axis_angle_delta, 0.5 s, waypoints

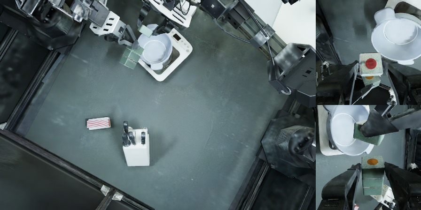R -14 -146 168, -10 71 -69, 10 70 71, 37. L -80 -132 169, 35 -39 -85, -3 90 -43, 37. Camera 152 27 778, -8 -4 -100, -47 88 0

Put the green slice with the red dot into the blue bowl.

right position: 1.3 0.3 0.2; rotation: -0.39 -0.91 0.16 3.0; gripper: 0.0
left position: 0.6 1.3 -0.9; rotation: 0.71 0.43 -0.56 21.6; gripper: 0.0
